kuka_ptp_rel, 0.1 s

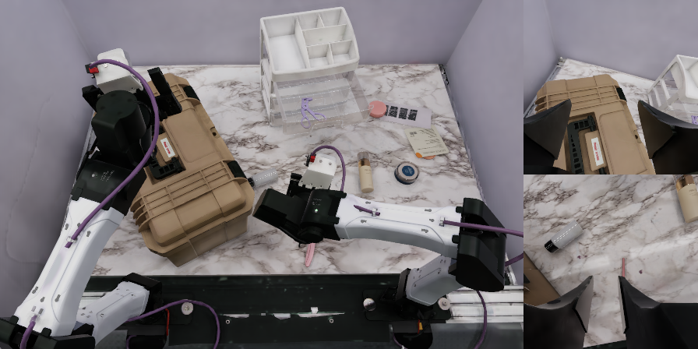R joints 69 87 65 -51 53 76, 221 -58 143, 80 -13 -59, -23 -97 -10, 31. L joints -19 59 68 -15 -28 -13, 343 264 384, 98 16 -8, 17 -97 18, 87. Camera -165 41 952, 49 -1 -87, -2 -100 0

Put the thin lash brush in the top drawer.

R: PTP_REL {A1 0.89, A2 2.35, A3 -0.77, A4 -0.30, A5 0.58, A6 3.86}
R: GRIP(30.7)
